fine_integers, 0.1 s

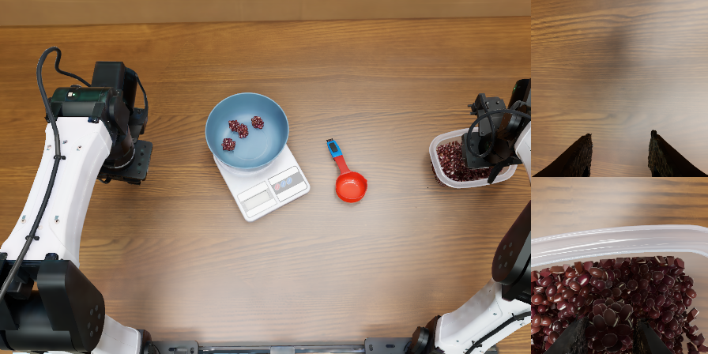R 380 -396 66, 25 -4 -97, 5 -100 5, 23. L 316 276 169, 2 21 -98, -12 -97 -21, 32. Camera 40 11 904, 34 1 -94, -1 -100 -2
38016,-39644,6565,30708,889,3889,2252,31634,27555,16899,-29267,1804,-95,3248

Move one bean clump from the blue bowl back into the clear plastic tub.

38120,-39796,6474,30875,841,4062,3012,31606,27570,16913,-29272,1829,-74,3172
